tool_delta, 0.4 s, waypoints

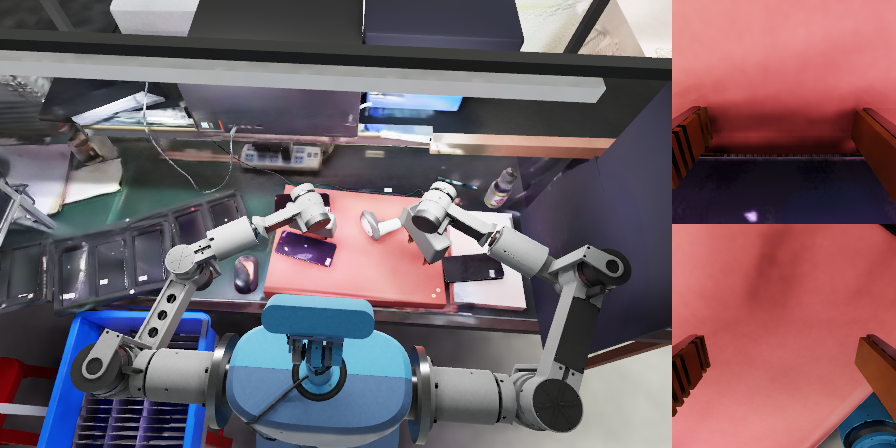R 232 1025 475, 0 100 0, 44 0 -90, 68. L -63 1080 559, 5 99 15, 96 0 -28, 64. Camera 1151, 0 88 48, 100 0 0

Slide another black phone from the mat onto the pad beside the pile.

L481495497502496485499
